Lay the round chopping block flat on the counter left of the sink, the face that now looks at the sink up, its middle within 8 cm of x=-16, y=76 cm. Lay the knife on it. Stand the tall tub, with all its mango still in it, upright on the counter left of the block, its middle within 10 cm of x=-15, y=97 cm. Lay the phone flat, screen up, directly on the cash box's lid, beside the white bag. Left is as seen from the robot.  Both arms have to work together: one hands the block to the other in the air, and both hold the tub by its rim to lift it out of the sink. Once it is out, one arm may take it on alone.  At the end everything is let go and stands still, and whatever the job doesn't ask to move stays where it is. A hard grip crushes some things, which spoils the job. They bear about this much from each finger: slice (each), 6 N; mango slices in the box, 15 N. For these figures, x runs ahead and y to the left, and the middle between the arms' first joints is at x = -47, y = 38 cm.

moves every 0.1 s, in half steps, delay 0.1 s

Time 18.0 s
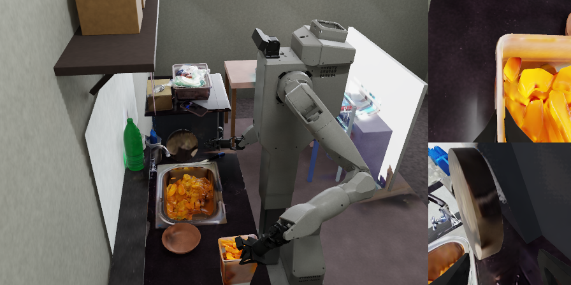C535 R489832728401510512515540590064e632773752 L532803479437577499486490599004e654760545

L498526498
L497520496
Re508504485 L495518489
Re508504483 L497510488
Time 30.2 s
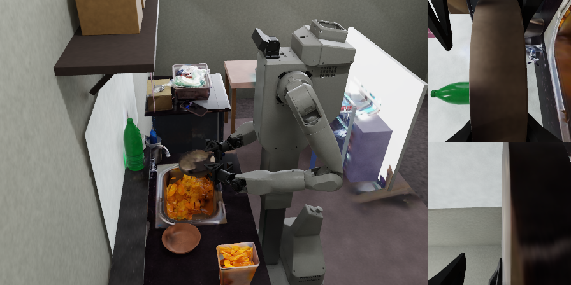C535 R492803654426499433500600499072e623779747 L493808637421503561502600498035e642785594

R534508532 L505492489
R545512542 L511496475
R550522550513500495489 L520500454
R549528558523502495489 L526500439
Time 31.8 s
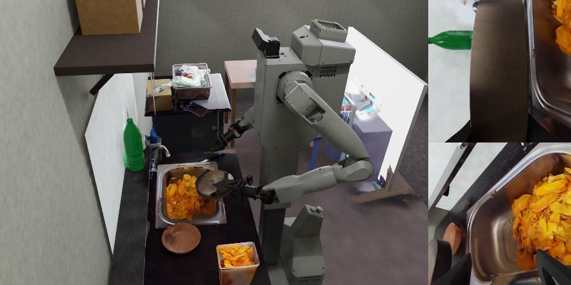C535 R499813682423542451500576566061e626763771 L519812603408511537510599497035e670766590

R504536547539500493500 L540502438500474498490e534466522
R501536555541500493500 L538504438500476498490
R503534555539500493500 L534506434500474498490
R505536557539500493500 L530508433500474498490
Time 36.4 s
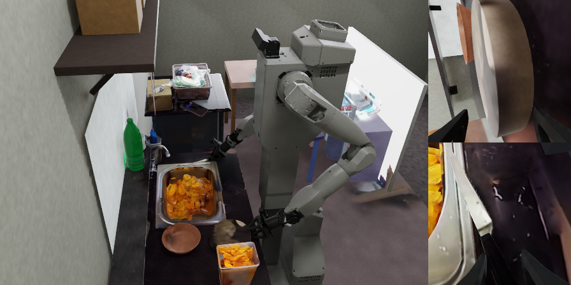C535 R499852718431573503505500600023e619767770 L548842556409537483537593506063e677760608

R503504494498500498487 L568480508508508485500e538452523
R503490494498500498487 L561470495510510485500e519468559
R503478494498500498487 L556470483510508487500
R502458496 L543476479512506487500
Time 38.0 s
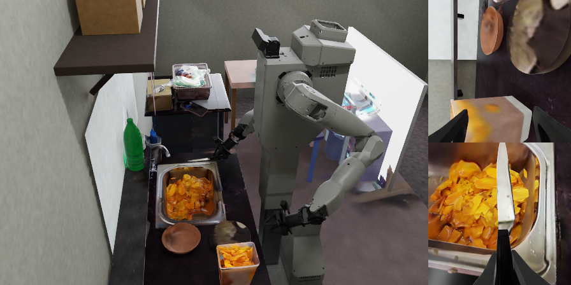C535 R503833689430566474467502594014e613763777 L563812536410544507544588515063e682753608

R490480432497472512490 L520522504501500492500
R492482433497472512490 L516518504501500494500
R492482433499472512490 L512512501
R492482433499472510490 L506506501
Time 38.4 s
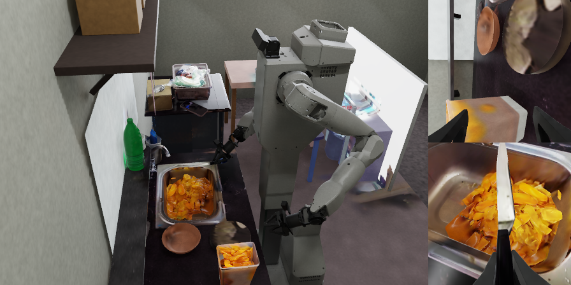C535 R503830676432561460450502587014e608765777 L564813537411545507546587516063e682753608

R493480429499474510490
R489486458499484508490
R491488457499484506490
R497488439499478506490
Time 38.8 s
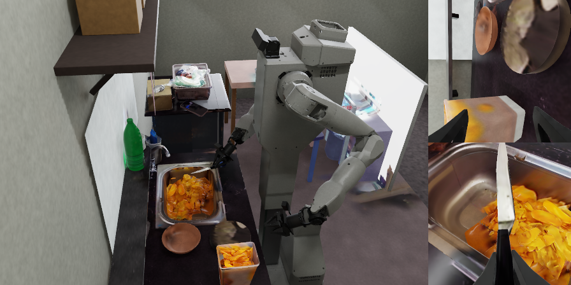C535 R504828662438557447435499576014e600768775 L565814537412546507547587516063e683753608

R498490447497482506490
R492486449497484508490
R495486439499480508490
R499490445500484504490
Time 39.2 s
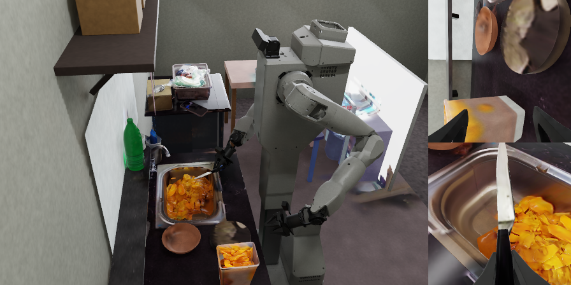C535 R505828652444556438424497565014e595771773 L565814537412546508547587516063e683753608

R495486445500486504490
R500490436502480504490e453518476
R501490442500482504490e456516481
R493486443499484506490
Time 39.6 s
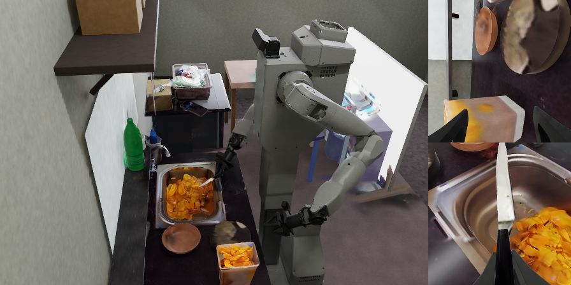C535 R508828641452556433417496556014e589775769 L565814537412546508547587516063e683753608

R494490437501484506490
R503494438502484502490
R504490434500484502490
R506492430502482500490
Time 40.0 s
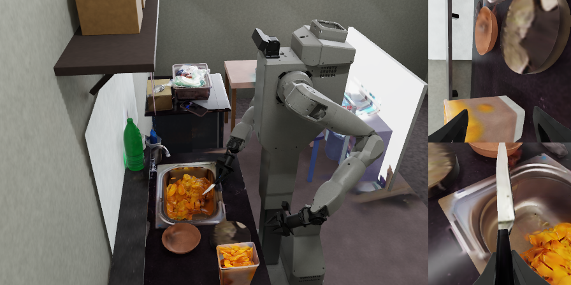C535 R509827628460556427411494545014e582779762 L565814537412546508547587516063e683753608

R501494438502486500490
R502492434502486502490
R509496429504484500490
R509496429504484498490
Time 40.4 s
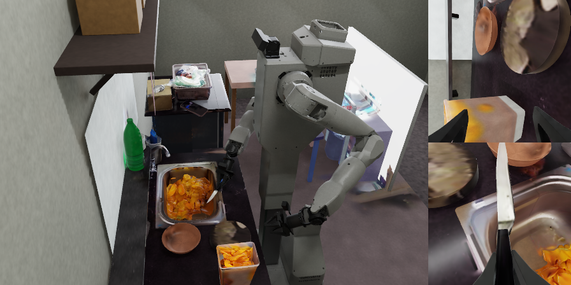C535 R512828616469559425406494534014e575783754 L565814537412546508547587516063e683753608

R505494428504486500490
R507496428504488500490
R511498429504488498490
R515498425504486497490e453510442
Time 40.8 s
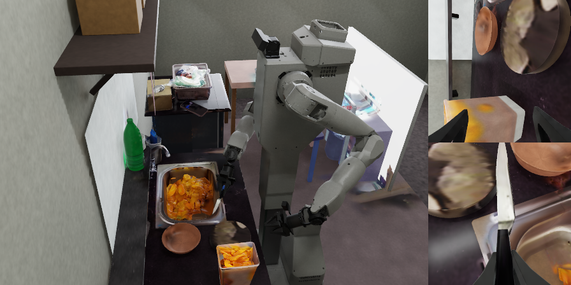C535 R515829603478563425403495524014e568786744 L565814537412546508547587516063e683753608

R513498423504486498490e449508439
R505496428504488498490
R505494428504488498490
R511496425506486499490
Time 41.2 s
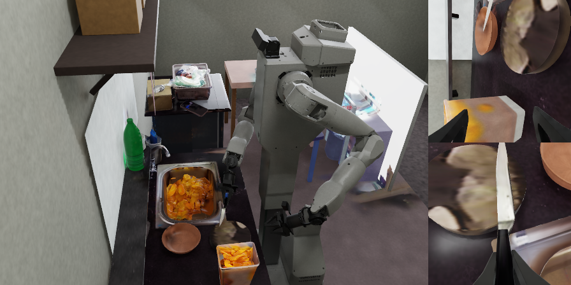C535 R520831591486566426401497515014e561788734 L565814537412546508547587516063e683753608

R515498425506486499490
R515498423504486498490
R513500425504486498490
R510502431504488498490
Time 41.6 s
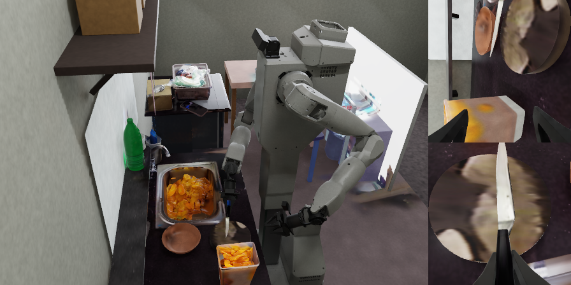C535 R524833576496571429400499504014e554789719 L565814537412546508547587516063e683753608

R505510440502492498490e465490443
R504520452502494500490e471490454
R500522464502494500490
R495514473
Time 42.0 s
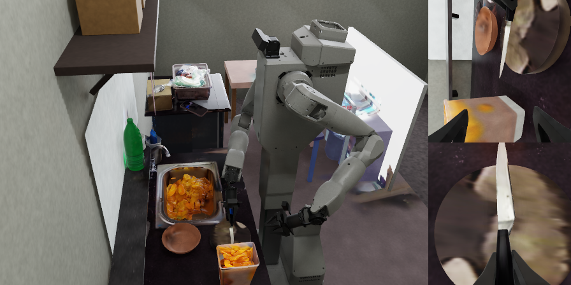C535 R527837565503573432400501498014e549788708 L565814537412546508547587516063e683753608

R498512482
R499514488
R503514488
R501512490
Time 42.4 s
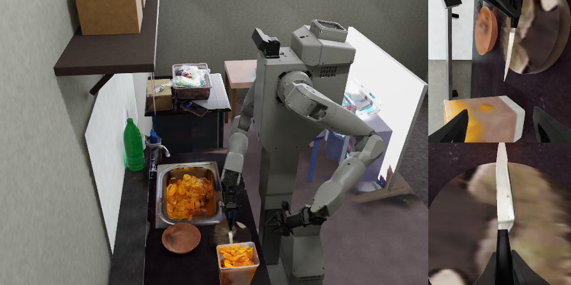C535 R526841562503573432400501497014e548787705 L565814537412546508547587516063e683753608

R501510490
R501508490
R501508490e491496493
R501506492e489496495
